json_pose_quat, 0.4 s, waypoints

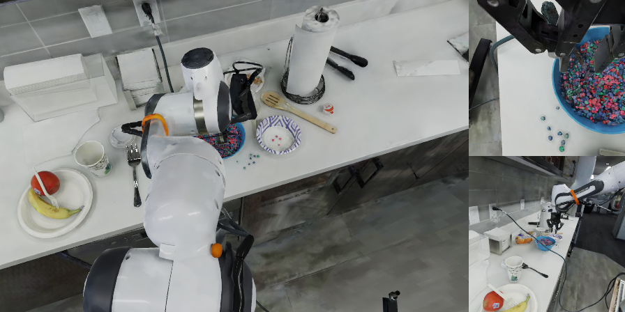R 611 -79 164, 4 -13 -99, 98 18 2, 33. Camera 101 -113 1037, 45 0 -89, 1 -100 0
{"arm": {"position": [0.611, -0.079, 0.164], "rotation": [0.055, 0.639, 0.766, -0.036], "gripper": 0.033}}

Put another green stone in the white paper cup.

{"arm": {"position": [0.624, -0.184, 0.078], "rotation": [0.077, 0.561, 0.822, -0.053], "gripper": 0.032}}
